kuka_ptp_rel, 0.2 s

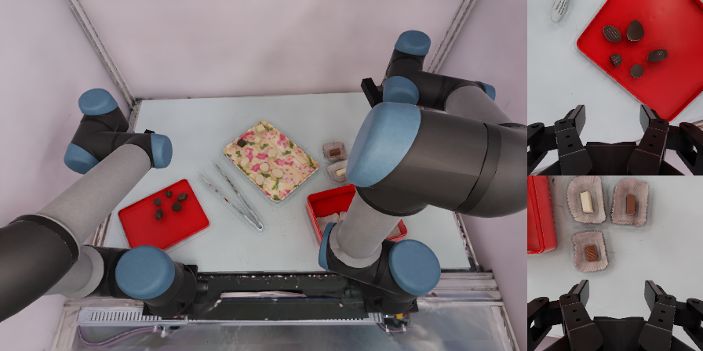R joints -200 -90 119 -119 -90 -121, 460 -333 171, -1 0 -100, 98 19 -1, 60. L joints -186 -105 136 -121 -90 104, 334 408 144, -1 1 -100, -94 34 1, 59. Camera -189 2 960, 51 3 -86, -1 -100 -4

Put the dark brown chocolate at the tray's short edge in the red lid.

R: PTP_REL {A1 0.03, A2 0.03, A3 -0.06, A4 0.03, A5 0.00, A6 0.02}
L: GRIP(59.6)
